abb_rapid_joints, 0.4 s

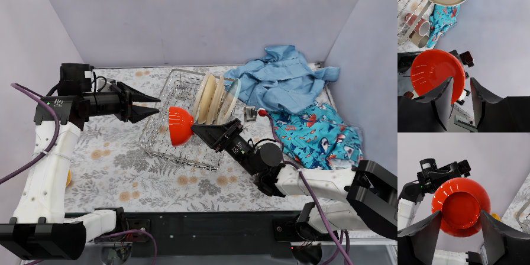R joints 56 78 28 70 7 65, 218 37 303, 62 70 35, 50 -2 -86, 55. L joints -1 70 80 -56 49 -74, 263 153 346, 46 -76 -47, 54 -19 82, 26. Camera -128 22 849, 52 2 -86, 0 -100 -2
T_ROB_R: MoveAbsJ [55.8,77.6,27.9,70.2,7.2,64.7], vmax, fine, tool0;
T_ROB_R: g_MoveTo 55.0;
T_ROB_L: MoveAbsJ [-0.9,70.1,79.6,-55.6,49.1,-73.5], vmax, fine, tool0;
T_ROB_L: g_MoveTo 25.8;

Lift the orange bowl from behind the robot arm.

T_ROB_R: MoveAbsJ [51.7,77.6,33.9,58.6,-0.7,59.2], vmax, fine, tool0;
T_ROB_R: g_MoveTo 36.8;
T_ROB_L: MoveAbsJ [6.9,76.4,85.2,-72.1,42.7,-49.3], vmax, fine, tool0;
T_ROB_L: g_MoveTo 35.7;
